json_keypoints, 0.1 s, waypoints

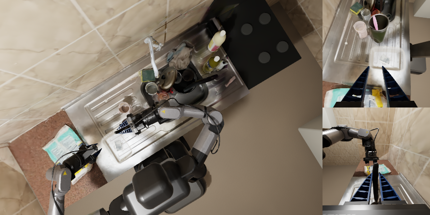R 354 23 358, 7 99 -15, 100 -6 6, 18. L 340 221 222, 10 -57 -82, -98 -17 0, 35. Camera 312 -216 1423, 3 -2 -100, -51 -86 0
{"right": {"points": [345.8, -95.6, 376.6, 335.4, 23.9, 357.2, 373.5, 21.4, 359.6]}, "left": {"points": [327.9, 289.4, 319.8, 312.2, 216.6, 221.7, 366.8, 226.3, 221.5]}}

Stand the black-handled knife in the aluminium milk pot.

{"right": {"points": [340.2, -99.4, 284.1, 339.1, 19.9, 267.7, 359.0, 18.5, 268.4]}, "left": {"points": [327.8, 289.0, 319.9, 312.5, 216.2, 221.7, 367.0, 226.1, 221.5]}}
